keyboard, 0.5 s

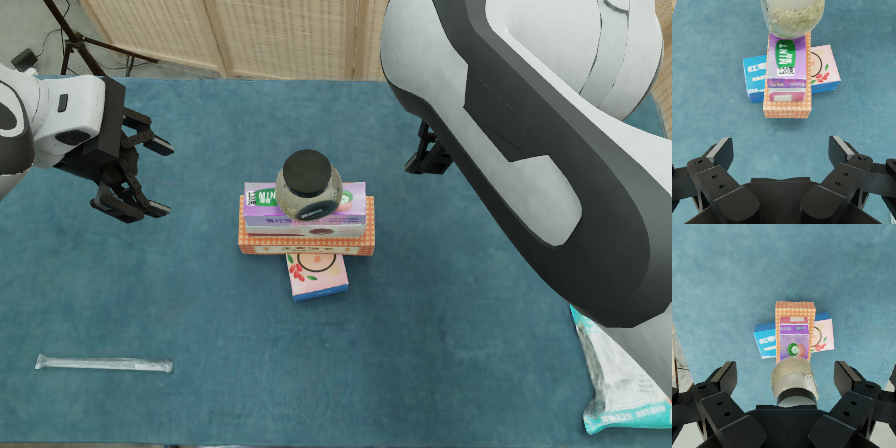R 98 517 317, -25 97 2, 1 2 -100, 85. L -231 615 301, 50 86 5, 6 2 -100, 85. Camera 852, 1 93 36, 100 -1 0

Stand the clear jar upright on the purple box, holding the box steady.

R> x1 L> x1
